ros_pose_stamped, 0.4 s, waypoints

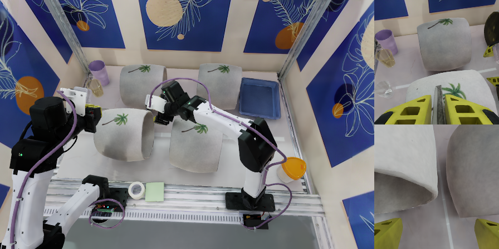R 327 94 194, 37 63 -68, 92 -15 36, 64. L 207 269 368, 86 -16 -48, -19 -98 -2, 10. Camera -180 -42 930, 51 1 -86, 3 -100 1
right_pose: {position: {x: 0.3270, y: 0.0939, z: 0.1938}, orientation: {x: -0.653, y: -0.642, z: -0.387, w: 0.106}}
right_gripper: {position: 0.0640}
left_pose: {position: {x: 0.2074, y: 0.2691, z: 0.3679}, orientation: {x: 0.855, y: -0.085, z: 0.510, w: 0.040}}
left_gripper: {position: 0.0104}

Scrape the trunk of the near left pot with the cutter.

right_pose: {position: {x: 0.3336, y: 0.1052, z: 0.1731}, orientation: {x: -0.653, y: -0.638, z: -0.398, w: 0.090}}
right_gripper: {position: 0.0644}
left_pose: {position: {x: 0.2080, y: 0.2735, z: 0.3502}, orientation: {x: 0.874, y: -0.080, z: 0.479, w: 0.034}}
left_gripper: {position: 0.0000}
